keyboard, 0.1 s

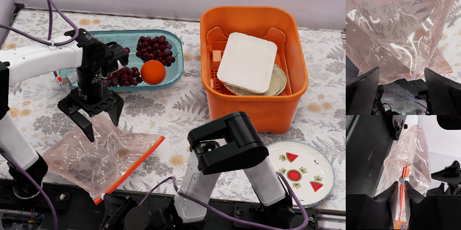R -159 1079 692, -81 29 51, -26 -96 13, 12. L -180 1018 867, -7 100 0, 70 5 71, 71. Camera 1145, 0 74 67, 100 0 0

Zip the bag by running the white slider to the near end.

R> a2 s2 x4 L> x1
